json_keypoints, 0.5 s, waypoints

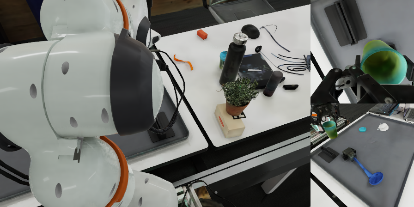R 403 -163 211, -4 0 -100, 35 94 -1, 65. Camera -207 -11 869, 60 -22 -77, -34 -94 0
{"arm": {"points": [407.7, -162.9, 331.2, 388.6, -202.7, 211.8, 418.0, -122.7, 210.8]}}

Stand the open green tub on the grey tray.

{"arm": {"points": [369.0, 23.0, 235.3, 360.6, 1.7, 115.3, 377.0, 44.2, 115.2]}}
